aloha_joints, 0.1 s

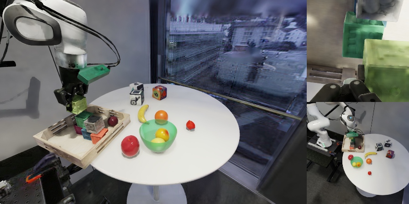R joints -36 -27 48 -152 39 119 -137, 341 126 170, -15 20 -97, -84 -54 2, 53. Camera 260 -417 429, 60 64 -48, 72 -69 -1
[-0.624, -0.469, 0.843, -2.655, 0.682, 2.070, -2.392, 0.60]

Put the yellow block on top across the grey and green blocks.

[-0.592, -0.561, 0.883, -2.695, 0.700, 2.130, -2.351, 0.15]
